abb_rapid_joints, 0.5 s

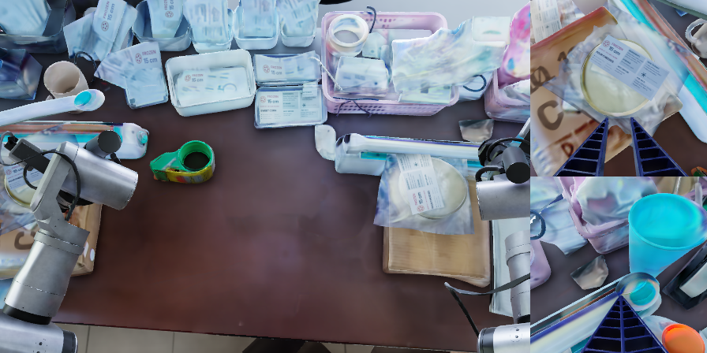R joints -53 -38 20 -33 -21 36 -51, 616 -488 100, 66 -36 -66, -48 -88 0, 0. L joints -44 36 -17 -70 7 93 14, 490 435 130, 22 57 -79, 89 -45 -8, 30. Camera 194 12 1028, 35 1 -94, 4 -100 0
T_ROB_R: MoveAbsJ [-53.0,-37.6,19.9,-33.5,-20.7,35.9,-51.4], vmax, fine, tool0;
T_ROB_R: g_MoveTo 0.0;
T_ROB_L: MoveAbsJ [-44.4,36.1,-17.4,-70.5,7.0,93.5,13.9], vmax, fine, tool0;
T_ROB_L: g_MoveTo 29.7;

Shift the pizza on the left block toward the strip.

T_ROB_R: MoveAbsJ [-53.2,-37.1,20.0,-32.2,-20.7,35.1,-51.5], vmax, fine, tool0;
T_ROB_L: MoveAbsJ [-50.1,32.0,-17.9,-61.3,3.3,94.8,6.8], vmax, fine, tool0;
T_ROB_L: g_MoveTo 30.4;
